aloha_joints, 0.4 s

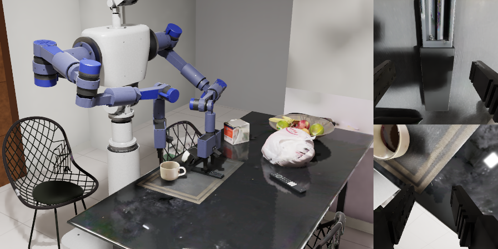R joints -9 72 -6 -97 86 79 38, 353 -154 182, -8 9 -99, 65 -75 -12, 29. L joints 33 89 -8 -77 -57 89 -76, 438 102 52, -1 0 -100, 5 -100 0, 60. Camera 1347 -1410 891, -53 78 -34, 83 56 0
[0.573, 1.546, -0.146, -1.341, -0.991, 1.560, -1.326, 0.74, -0.154, 1.250, -0.098, -1.690, 1.508, 1.377, 0.665, 0.35]

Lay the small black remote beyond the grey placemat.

[0.583, 1.551, -0.136, -1.324, -0.983, 1.541, -1.320, 0.74, -0.154, 1.252, -0.098, -1.696, 1.501, 1.371, 0.671, 0.36]
